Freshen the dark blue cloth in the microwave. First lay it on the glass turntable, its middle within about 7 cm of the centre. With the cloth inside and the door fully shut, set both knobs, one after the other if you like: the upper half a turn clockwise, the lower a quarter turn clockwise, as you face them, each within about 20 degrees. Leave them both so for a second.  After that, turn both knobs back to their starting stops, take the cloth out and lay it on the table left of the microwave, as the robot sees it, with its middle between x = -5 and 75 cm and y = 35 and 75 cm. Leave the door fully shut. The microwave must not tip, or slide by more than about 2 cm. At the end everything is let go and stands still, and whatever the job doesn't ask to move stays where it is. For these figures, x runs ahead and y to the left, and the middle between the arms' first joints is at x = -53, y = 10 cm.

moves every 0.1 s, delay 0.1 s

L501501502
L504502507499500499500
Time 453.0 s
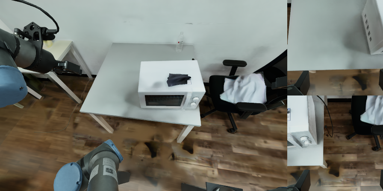C556 R610587310509587548599499483087 L419588343509588547599499484087

L508505515497500499500
L514508524495500498500
L522511533494499498500
L531516541493499498500
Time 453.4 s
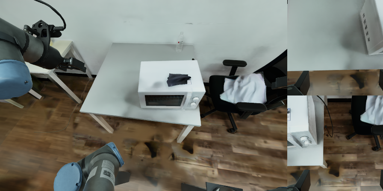C556 R610587310509587548599499483087 L423590350511590543599496484087

L543522547493498499500
L556529550493498500500
L572536551493498500500
L587543550493498501500
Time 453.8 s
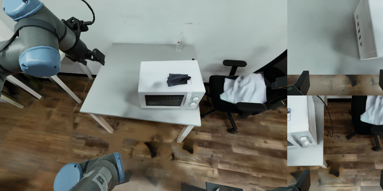C556 R610587310509587548599499483087 L439599366510593536599494487087

L602550544495498502500
L616556533497498503500
L626562519498498503500
L632566505499497503500
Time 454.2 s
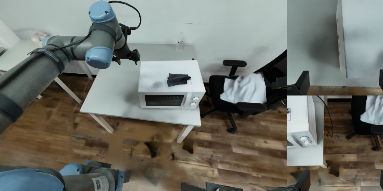C556 R610587310509587548599499483087 L477617380507595530599496490087

L632568490501497503500
L628569475503498503500
L619567463504499502500
L606563456504499501500
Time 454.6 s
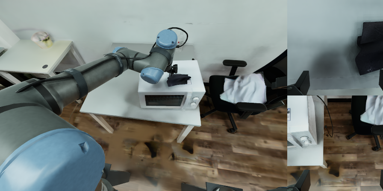C556 R610587310509587548599499483087 L524642376503595532600500493087

L590555454503499500500
L572546457503499500500
L552535465503499499500
L531522477
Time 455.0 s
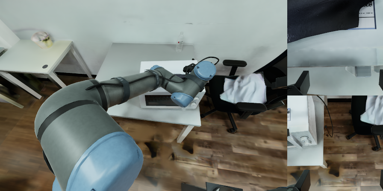C556 R610587310509587548599499483087 L556662360502593536600500494087

L513510490
L503502497
L501500500
hold
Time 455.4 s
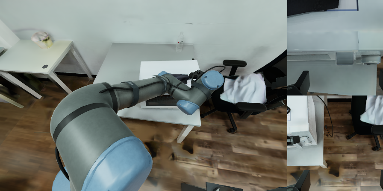C556 R610587310509587548599499483087 L561666355502593537600500494087

hold
L501505503500500500462
L502511505500500500462
L501515507500500500463
L501515508500500500479
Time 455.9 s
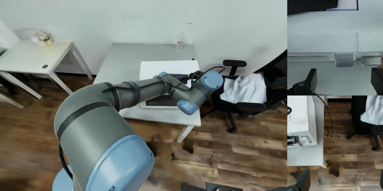C556 R610587310509587548599499483087 L562668356502593537600500495063

L501515508500500500494
L501516507
L501512506
L500507503500500500460
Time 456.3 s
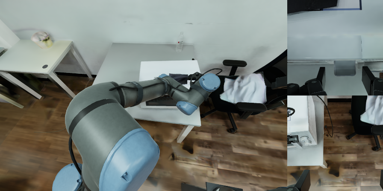C556 R610587310509587548599499483087 L562673359502593538600500495050

L500502501500500500460
L500500500500500500460
L499501500500500500466
L499501500500500501472
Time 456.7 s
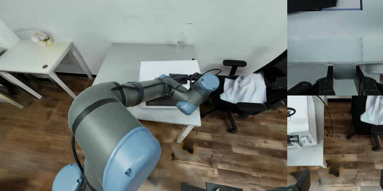C556 R610587310509587548599499483087 L562674360502593538600500495028

L499501500500500501472
L499501500500500501472
hold
hold
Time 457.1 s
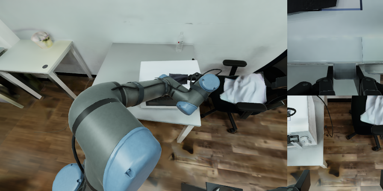C556 R610587310509587548599499483087 L562674360502593538600500495028

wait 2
R498503503501498500462 L498501494500502500490
R496505507501496501462 L497501489500504500490
R494507510502495501464 L495501483499506500490
R494507510501495502482 L495500483499506500490
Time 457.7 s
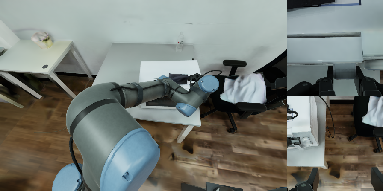C556 R609588312507587550599500486060 L562674357503592538600500492028

R494508510501494501500 L495501483499506500490
R495508510501494501500 L495501484500506501490
R495508510502494501500 L495501484500506501490
R495506508501496501500 L495501486500505501490
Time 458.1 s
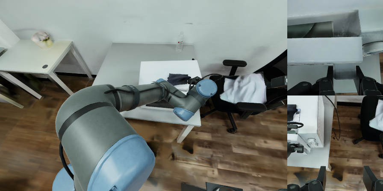C556 R607591315502586551600502493050 L560674351506593537599500484028

R495506508501496501500 L494500486500505500490
R495507508501496501500 L494500485500505500490
R494508510502494502500 L493501484500505500490
R494508510502494502500 L493500485500505500490
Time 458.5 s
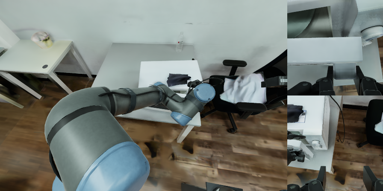C556 R606593318498585553600503499050 L559674346509593537597500477028

R494507510502494501500 L492500484500506500490
R495507509501495501500 L492500484500506501490
R495508509501495501500 L492500485500506501490
R496507508501496501500 L494500488500504501490
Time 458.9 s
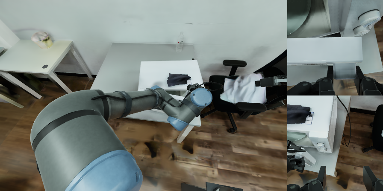C556 R603595322492583555600505506050 L557674340511593536596500470028

R495507508501495501500 L493500487500504500490
R495506509501495501500 L492501487500505500490
R494508510501495501500 L491501485499506500490
R494508510502495501500 L491500486500506501490
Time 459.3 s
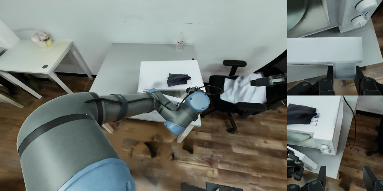C556 R602597325488582555599506513050 L555674336514593535594500465028

R494508509502495502500 L490500486500505501490
R495508509502494502500 L490500485500506500490
R495507509501495501500 L490501486500506500490
R495507508501495501500 L492500488500505500490
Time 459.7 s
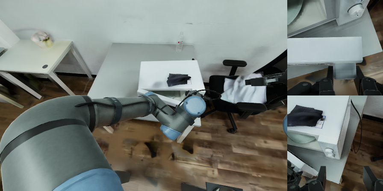C556 R600600328483581556598508519050 L552674330516593534591500458028

R495506508501496501500 L491500489500504501490
R495507509501495501500 L490500488500505501490
R495507510501495501500 L489500487500505500490
R494508509502494501500 L489500487500506500490
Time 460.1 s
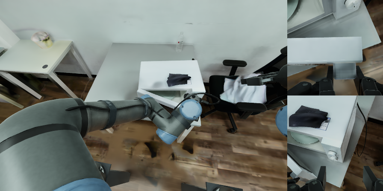C556 R598602331478580556596508525050 L549674326518593533588500452028

R494508509502494502500 L489500487500505500490
R494508509502494501500 L489500487500506500490
R495508510501495501500 L489500488500505500490
R495506508501496501500 L490500490500505500490
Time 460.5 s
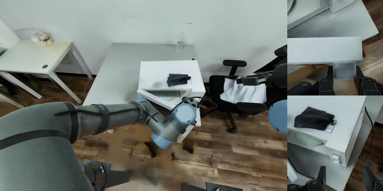C556 R596605335473578557594509533050 L545674321521593532584500446028

R495507508501496501500 L490500490500504500490
R495506508501495501500 L489500490500505500490
R495508509501495501500 L487500488500505501490
R495507510502495502500 L487500489500506501490
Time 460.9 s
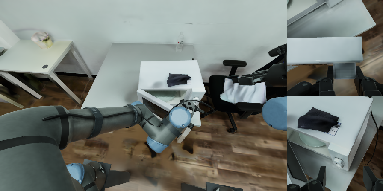C556 R594607338469577556592510538050 L542674317523593530581500441028

R494507510502495502500 L487500489500505500490
R494508509502494501500 L487500489500506500490
R494508509501494501500 L487500489500505500490
R496505508501495501500 L489500491500505501490
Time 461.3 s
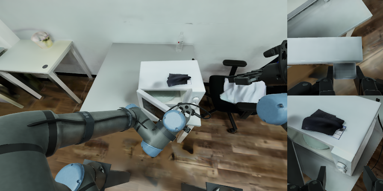C556 R592610341464575555589510545050 L538674313525593528576500435028

R496506508501496501500 L489500492500504500490
R495505509502495501500 L488500491500505500490
R494507510502495501500 L486500490500505500490
R494507510501494502500 L485500490500506500490
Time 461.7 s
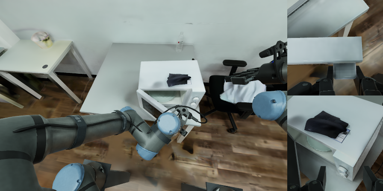C556 R590612344459573554586511550050 L534674309526593527572500430028

R495507510502495502500 L485500491500506500490
R495507510502495501500 L485500491500506500490
R495507509502495501500 L486500492500505500490
R495506507501495501500 L488500493500504500490
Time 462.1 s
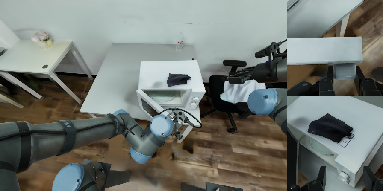C556 R588614348454571553582511556050 L529674305528593524566499425028

R495505508501495501500 L488500493500504500490
R495506509501495501500 L486500493501505501490
R494507510502495501500 L484500492501505501490
R494507510502495502500 L484500493500505500490
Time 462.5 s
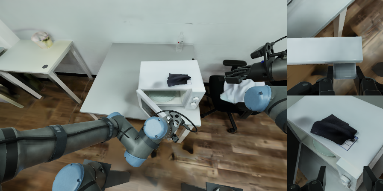C556 R586617351449570551578511562050 L524674302530593523561500420028

R494506509502495501500 L485500493500505500490
R495507510501494501500 L485500493500506500490
R495507510502494501500 L484500493501506501490
R496506508501495501500 L486500494500504500490
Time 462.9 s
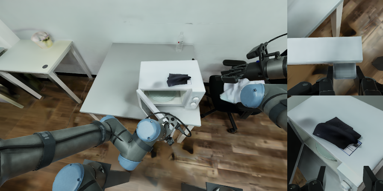C556 R584619354446568549574511567050 L519674299531593521556500417028

R495506508501496501500 L486500495500504500490
R495505509501496501500 L486500495500504500490
R494507510502495502500 L484500495500506500490
R494507509502494502500 L484500495500506500490
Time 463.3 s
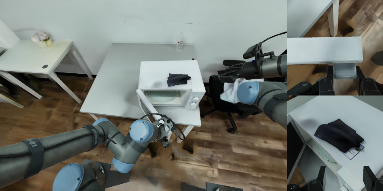C556 R582621357442567547569511571050 L515674297533593518550499414028

R495507509502494501500 L483500495500506500490
R495507510502495501500 L483500495501505501490
R494507510501495501500 L483500495501505501490
R495506508501495501500 L486500497501504500490
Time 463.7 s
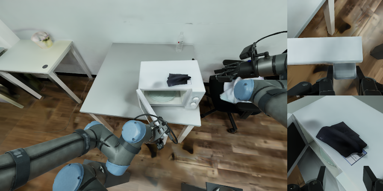C556 R580624360438565544564510576050 L509674295534593516544500410028

R495506508501495501500 L486500497500504500490
R495506508502495501500 L485500497500505500490
R494507510502495502500 L483500497500505501490
R495507510502495502500 L483500497500505500490
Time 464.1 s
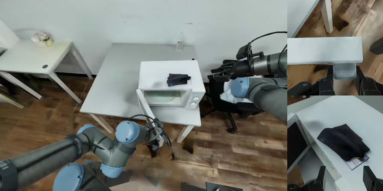C556 R578626363434563541559509580050 L504674293535593514538499407028

R495507510501495502500 L483500498501505500490
R495507509501494501500 L483500498501505500490
R494507509501494501500 L483500498501506500490
R495506508501495501500 L485500498500504501490
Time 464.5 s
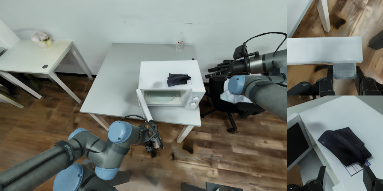C556 R576628367430561538553509584050 L498674291536593511531500405028

R495506508501496501500 L485500499500504500490
R495507508502495501500 L485500499500504501490
R494508509502495501500 L483500499501506500490
R494507509502494501500 L482500500501506501490
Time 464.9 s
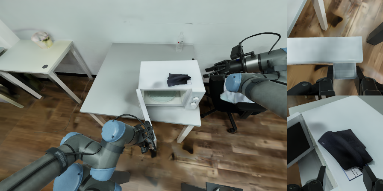C556 R575630370427559535548508588050 L493674290536593509525499403028

R494507510501495501500 L482500500501506500490
R493507510501494502500 L482500500500505500490
R493508509501495502500 L482500500501505500490
R495506507501495501500 L485500500501504500490
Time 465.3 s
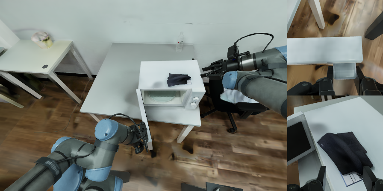C556 R573633373424557531542507591050 L487674290537593506518499402028

R494507509502495501500 L491500501
R493508511502494501500 L497500501
R492510512502493502500
R493509511502493502500
